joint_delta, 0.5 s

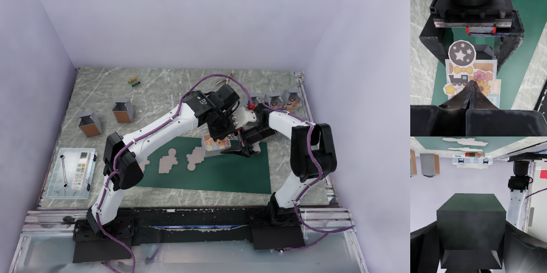R joints 5 99 56 -52 -55 85, 256 -126 129, -11 81 -57, -99 -13 0, 63. L joints -57 121 123 -62 12 22, 252 -119 196, 9 -52 -85, -99 -13 -2, 0. Camera -160 24 952, 48 -9 -87, -8 -100 6

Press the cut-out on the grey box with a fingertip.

R500500500500500500489 L500491461532501501500
